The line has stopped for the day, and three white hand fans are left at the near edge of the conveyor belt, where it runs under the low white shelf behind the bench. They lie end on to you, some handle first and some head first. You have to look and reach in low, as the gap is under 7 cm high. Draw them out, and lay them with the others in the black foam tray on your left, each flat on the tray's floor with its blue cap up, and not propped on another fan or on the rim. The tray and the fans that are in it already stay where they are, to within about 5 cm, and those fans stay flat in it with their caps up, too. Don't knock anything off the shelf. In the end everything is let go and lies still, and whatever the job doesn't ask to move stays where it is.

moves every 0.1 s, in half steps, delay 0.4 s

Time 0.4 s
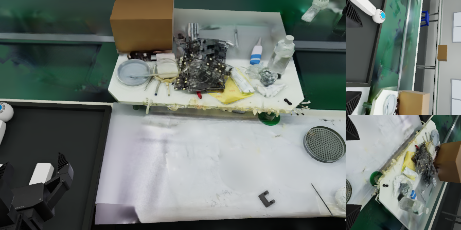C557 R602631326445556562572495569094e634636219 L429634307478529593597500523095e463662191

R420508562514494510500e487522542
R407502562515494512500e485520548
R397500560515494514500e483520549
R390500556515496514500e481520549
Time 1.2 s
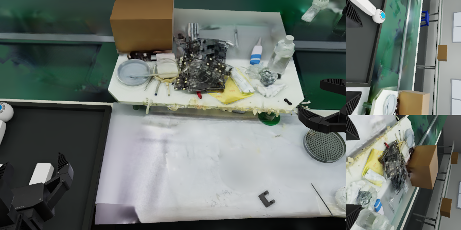C557 R574633349435534568569490571094e629643233 L429634307478529593597500523095e463662191

R373496520508500519500e476510552
R375500512506500518500e476508552
R381504504504502516500e476506552
R386512495500504515500e475504549
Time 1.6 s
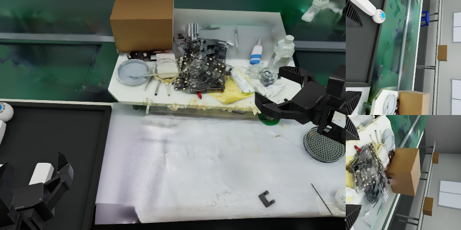C557 R550632359432519571571491570094e625646243 L429634307478529593597500523095e463662191

R391520488499506512500e477500548
R401526482497506510500e478498546
R412536475496506509500e481496542
R425542472494508507500e481494541
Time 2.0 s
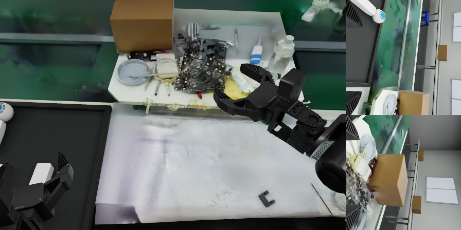C557 R526631362433508574574497567094e620648253 L429634307478529593597500523095e463662191

R436552467491510502500e482494539
R449556466492512500500e484492537
R462560463492512500500e487490534
R474566464491512496500e490490530
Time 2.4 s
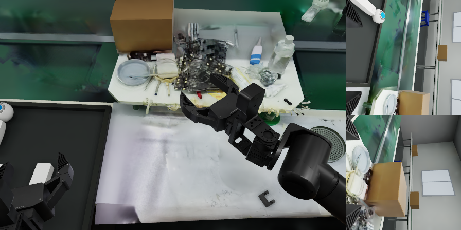C557 R508636359438504578578504562094e615648262 L429634307478529593597500523095e463662191

R486568465491512494500e490490529
R496566468494512492500e491488527
R506566469494514492500e493488525
R513562473494514490500e494490523
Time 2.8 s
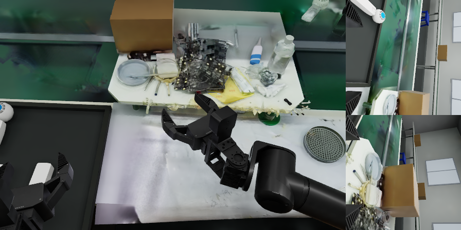C557 R500648352446509584584508553094e612646269 L429634307478529593597500523095e463662191

R517558475494512490500e495490519
R522550479496510491500e498490516
R524544481496510491500e498490514
R524538486496510493500e499492512
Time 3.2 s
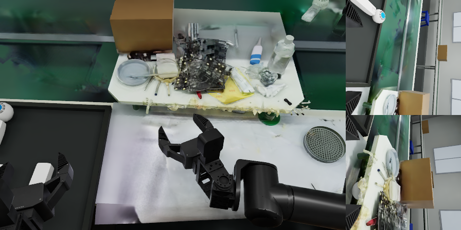C557 R500660346456515588590507544094e611644274 L429634307478529593597500523095e463662191

R519528491498508493500e499494510
R516520494499504496500e500494506
R509512496e501496504
R506506500e499498502
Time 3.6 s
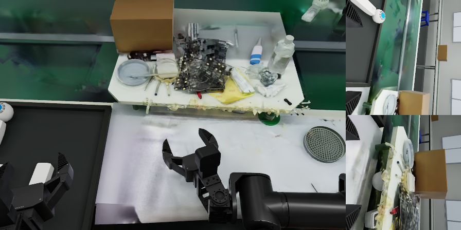C557 R505670342464521591593503536094e610643277 L429634307478529593597500523095e463662191

hold
R503500503
hold
hold
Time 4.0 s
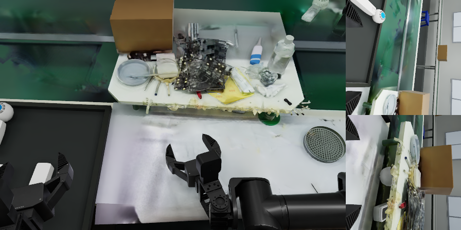C557 R507674340467523592594501534094e610642278 L429634307478529593597500523095e463662191

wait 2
R497502512501504498484 L507502506494500498500
R494504523501506498484 L513506512488502497500
R488504528500504500486 L520498518488504497500
R491506527500504500493 L516498517490502497500
R491506525 L516498517488502497500
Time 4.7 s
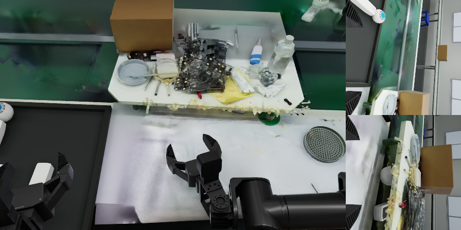C557 R508674341468523592594500533093e610642278 L429634307478530593597500523095e462662192

R491506527500504500500 L515506514485502496500e394466524
R492504529 L503506511480498497500e379456528
R491504527500504500500 L504502509480500497500e393456538
R491504527 L506500510478500496500e409454546
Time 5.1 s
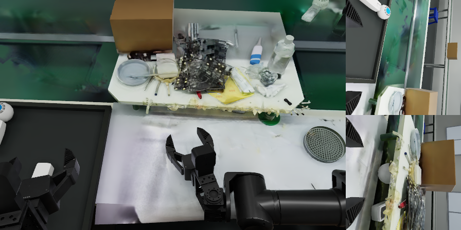C557 R507675346471523593595500530078e606643279 L433635310481537591598500521095e458661201

R489506526498504499500 L505502512478500496500e421454549
R490506529 L509504515479500494500e427454541
R491504527500504500500 L508506517483502495500
R493506525 L512508518484502498500
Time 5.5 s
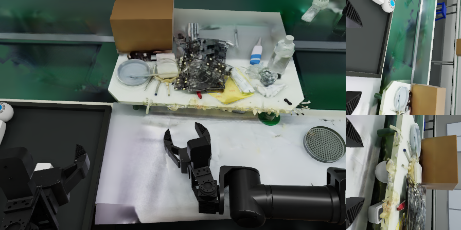C557 R505677351474523594596500527078e603643280 L437637313482544588598500519095e446656205

R491506527500504500500 L514508516486502498500e443454514
R490504529 L516508517486502498500e439450511
R489502526500504500500 L513508512485502500500
R491504527 L515508514485502500500
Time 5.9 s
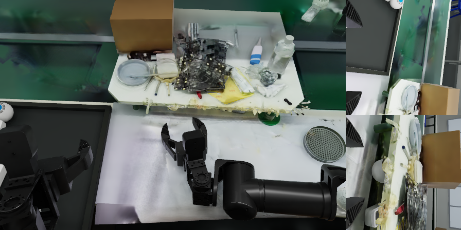C557 R504678356476524594597499525078e599644281 L439638315485556581598500519095e433648211

R491506527 L514506516486502498500e463454523
R492506529500502500500 L516506517484502498500e459446522
R493504525 L511506513485502500500
R491502527 L513506514488502499500
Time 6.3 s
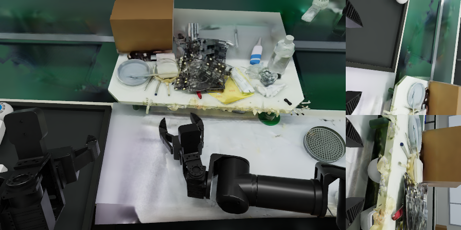C557 R502679362479524595598499522078e595644282 L442639318487564576598500518095e424640215

R493504527499502502500 L513506514486502498500e479456525
R493502527 L517506515486502498500e474448526
R491504525 L509504515487502501500
R493502517 L508504510492502500500
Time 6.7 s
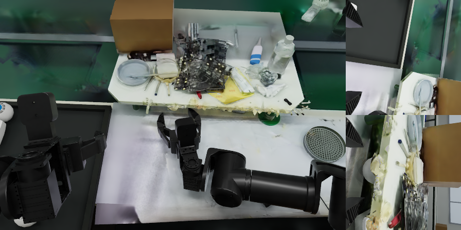C557 R501680367480524595598499521078e591644283 L445641320489572569599500516095e419632220

R494502513 L506502508492500500500
R494502515 L511504507492502500500e482458512
R495500517 L511504511492502498500e478450513
R495500517 L502502509492500500500
